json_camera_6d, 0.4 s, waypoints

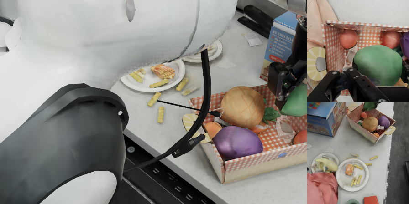R 262 -4 698, -1 71 70, -94 23 -25, 61. Camera 632, 0 -74 -67
{"arm": {"position": [0.262, -0.004, 0.698], "rotation": [0.339, 0.660, -0.671, -0.941, 0.233, -0.246], "gripper": 0.061}}

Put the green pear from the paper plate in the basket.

{"arm": {"position": [0.266, 0.036, 0.746], "rotation": [0.341, 0.685, -0.644, -0.940, 0.232, -0.250], "gripper": 0.022}}
